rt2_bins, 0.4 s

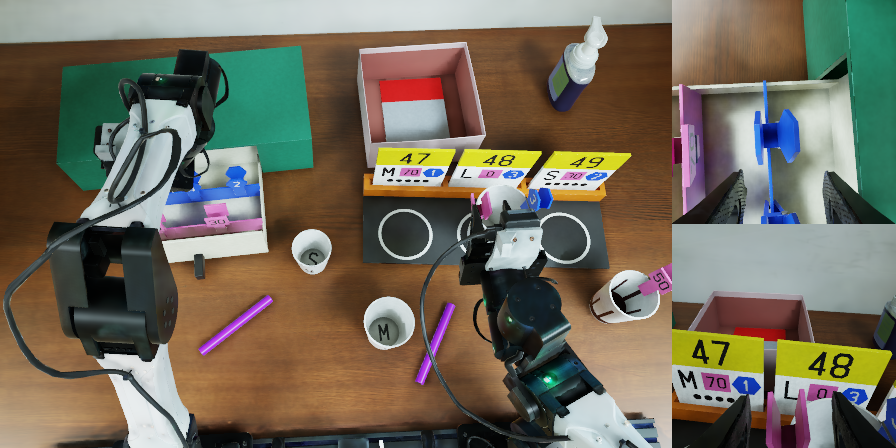R 300 -191 194, 99 -1 -17, 1 -100 8, 37. L 416 290 121, 8 49 -87, 99 2 10, 37. Camera 26 38 897, 35 -2 -93, -4 -100 1

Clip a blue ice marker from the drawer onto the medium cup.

0 128 128 128 128 128 128 156 126 133 118 130 135 130 160
